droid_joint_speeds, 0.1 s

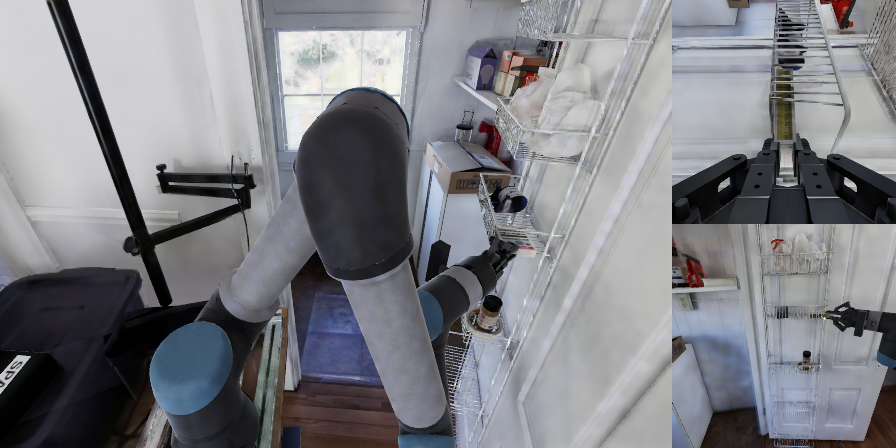R joints -192 -57 129 -252 -42 271, 574 201 251, 81 59 1, -1 0 100, 10. Camera 209 -319 650, 3 85 -53, 100 -3 0

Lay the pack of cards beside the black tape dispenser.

[0.00, 0.02, -0.01, -0.03, 0.00, 0.04, 0.58]
